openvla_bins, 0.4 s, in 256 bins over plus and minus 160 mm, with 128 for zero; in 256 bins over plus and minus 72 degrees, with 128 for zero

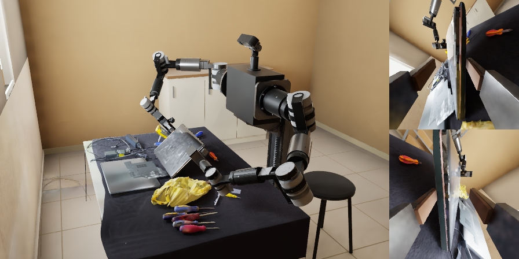R -126 7 2049, 44 42 -79, -53 -59 -61, 48. L -3 114 1750, -25 -23 94, 63 69 34, 48. Camera 837, 0 -94 -34

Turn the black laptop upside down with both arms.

125 127 128 126 132 125 128 126 127 126 131 126 124 130
